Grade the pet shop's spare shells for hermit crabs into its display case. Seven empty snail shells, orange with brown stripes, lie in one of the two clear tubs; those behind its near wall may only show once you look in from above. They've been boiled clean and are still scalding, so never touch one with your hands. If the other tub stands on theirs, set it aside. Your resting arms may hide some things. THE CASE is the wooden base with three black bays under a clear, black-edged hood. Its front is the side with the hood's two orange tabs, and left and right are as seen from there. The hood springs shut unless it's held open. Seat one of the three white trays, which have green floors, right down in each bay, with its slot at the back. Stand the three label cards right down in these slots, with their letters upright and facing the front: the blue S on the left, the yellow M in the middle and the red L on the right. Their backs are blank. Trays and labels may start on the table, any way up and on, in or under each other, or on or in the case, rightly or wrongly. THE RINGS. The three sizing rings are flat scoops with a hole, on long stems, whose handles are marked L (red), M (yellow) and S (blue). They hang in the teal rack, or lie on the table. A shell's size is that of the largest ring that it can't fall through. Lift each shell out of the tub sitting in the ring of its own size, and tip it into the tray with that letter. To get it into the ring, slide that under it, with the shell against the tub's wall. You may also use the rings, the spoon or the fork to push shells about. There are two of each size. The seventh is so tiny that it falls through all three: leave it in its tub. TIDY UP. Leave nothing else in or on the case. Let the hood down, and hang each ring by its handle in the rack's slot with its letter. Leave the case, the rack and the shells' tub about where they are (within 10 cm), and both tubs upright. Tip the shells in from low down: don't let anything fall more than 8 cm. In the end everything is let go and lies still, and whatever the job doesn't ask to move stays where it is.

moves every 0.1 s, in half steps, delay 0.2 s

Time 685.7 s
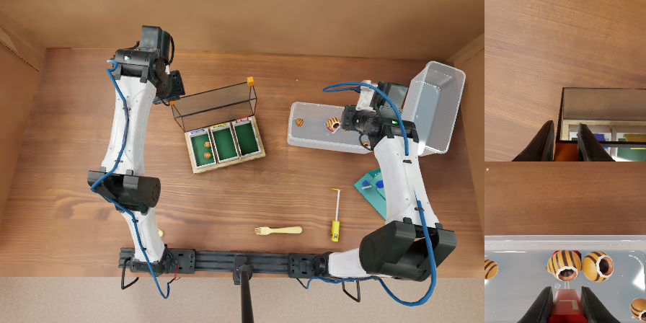C578 R586679326506585551599500488018 L449672338493597525597500526016

R498460502512500499490 L510506492
R498446492512500497490 L510506492
R495434484512500497490 L510506492
R494426470508500498490 L510506492
R492420460504500498490 L510508492
R494416464506500498490 L510508492
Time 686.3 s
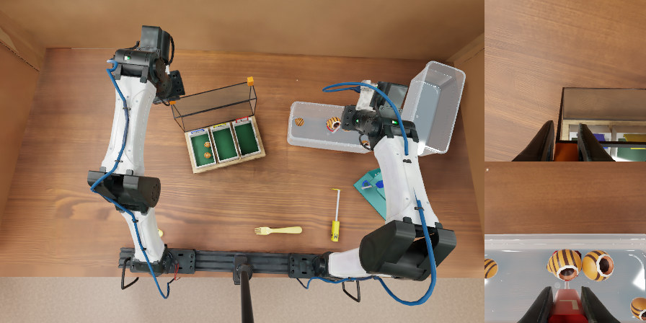C578 R586679325506586550599500488018 L449672338493597525597500526016

R495414476510500495490 L510506492
R497416490516500495490 L510506492
R498416492518500495490 L510506492
R499416490516500495490 L510506492
